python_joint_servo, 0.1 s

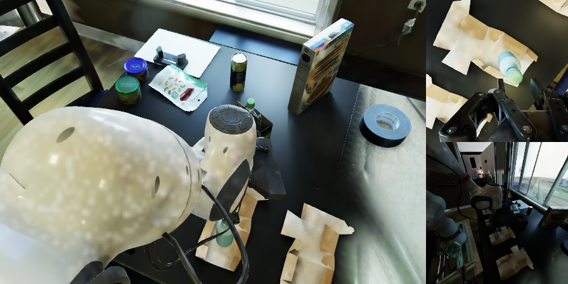R joints -4 -14 -18 -164 -10 151 -125, 337 -125 203, 1 -1 -100, -92 -39 -1, 43. Camera 0 -175 955, 56 14 -81, 24 -97 0
arm.servo_j([-0.070, -0.246, -0.318, -2.856, -0.167, 2.630, -2.183])
arm.gripper.move(0.043)

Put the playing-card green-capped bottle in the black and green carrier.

arm.servo_j([-0.042, -0.084, -0.341, -2.851, -0.095, 2.788, -2.243])
arm.gripper.move(0.044)
